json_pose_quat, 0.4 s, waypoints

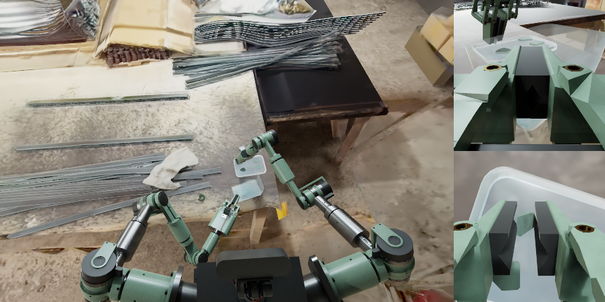R 652 -54 37, 32 14 -94, 39 -92 0, 13. L 415 -3 79, 85 -51 -12, -51 -86 1, 0. Camera -117 48 1321, 55 -1 -84, -6 -100 -2
{"right": {"position": [0.652, -0.054, 0.037], "rotation": [0.038, -0.964, -0.194, -0.175], "gripper": 0.013}, "left": {"position": [0.415, -0.003, 0.079], "rotation": [0.179, 0.723, -0.198, 0.638], "gripper": 0.000}}

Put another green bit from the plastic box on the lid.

{"right": {"position": [0.652, -0.054, 0.034], "rotation": [0.038, -0.964, -0.195, -0.175], "gripper": 0.028}, "left": {"position": [0.414, -0.003, 0.076], "rotation": [0.177, 0.727, -0.202, 0.632]}}
